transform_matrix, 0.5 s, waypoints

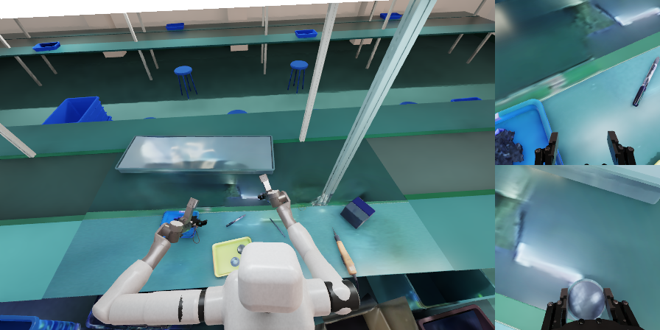R 637 -71 70, 60 19 -78, 29 -96 -1, 46. L 458 319 132, 58 -29 -76, -44 -90 0, 63. Camera -92 43 1219, 66 -2 -75, -6 -100 -3
right matrix: 0.745 0.294 0.598 0.637 0.225 -0.956 0.189 -0.071 0.627 -0.006 -0.779 0.070; gripper: 0.046
left matrix: 0.686 -0.445 0.576 0.458 -0.338 -0.896 -0.289 0.319 0.644 0.004 -0.765 0.132; gripper: 0.063

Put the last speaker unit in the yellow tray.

right matrix: 0.592 0.648 0.478 0.476 0.507 -0.761 0.404 0.047 0.626 0.003 -0.780 0.068; gripper: 0.000
left matrix: 0.687 -0.445 0.575 0.458 -0.338 -0.895 -0.289 0.319 0.644 0.004 -0.765 0.132
